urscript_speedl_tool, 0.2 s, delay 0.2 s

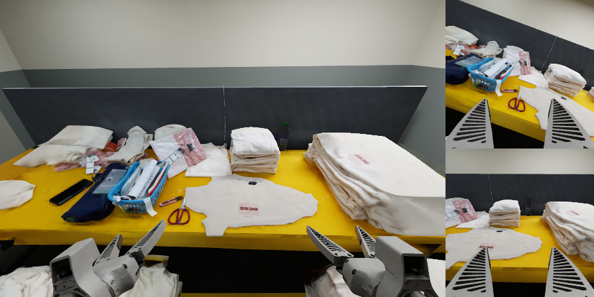R 293 436 308, 2 34 94, 100 0 -2, 119. L -227 438 310, 1 34 94, 94 -32 10, 119. Base. Camera 651, -1 50 87, 100 1 0

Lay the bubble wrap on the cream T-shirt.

speedl(in_tool([0.000, 0.000, 0.000, 0.00, 0.00, 0.00]), a=5) # right
rq_move(2) # right
speedl(in_tool([0.000, 0.000, 0.000, 0.00, 0.00, 0.00]), a=5) # left
rq_move(2) # left
set_base([0.051, -0.007, 0.00])
